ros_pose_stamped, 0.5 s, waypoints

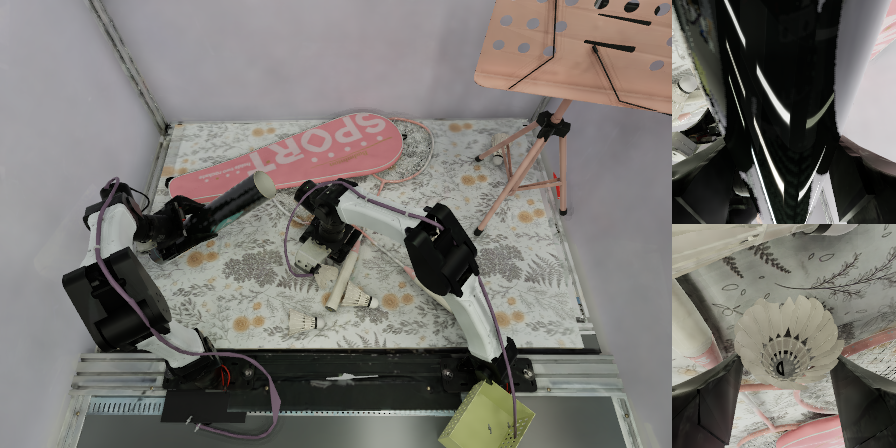R 331 27 33, 7 11 -99, 51 85 13, 65. L 312 330 136, 42 -47 -77, 90 35 27, 66. Camera -175 -1 955, 51 3 -86, 1 -100 -3
right_pose: {position: {x: 0.3306, y: 0.0273, z: 0.0328}, orientation: {x: 0.264, y: 0.962, z: 0.061, w: 0.019}}
right_gripper: {position: 0.0648}
left_pose: {position: {x: 0.3119, y: 0.3300, z: 0.1355}, orientation: {x: 0.564, y: 0.754, z: -0.067, w: 0.329}}
left_gripper: {position: 0.0659}

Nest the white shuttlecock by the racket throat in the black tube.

right_pose: {position: {x: 0.3258, y: 0.0284, z: 0.0248}, orientation: {x: 0.271, y: 0.960, z: 0.063, w: 0.022}}
right_gripper: {position: 0.0609}
left_pose: {position: {x: 0.3120, y: 0.3299, z: 0.1354}, orientation: {x: 0.565, y: 0.753, z: -0.066, w: 0.330}}
left_gripper: {position: 0.0250}
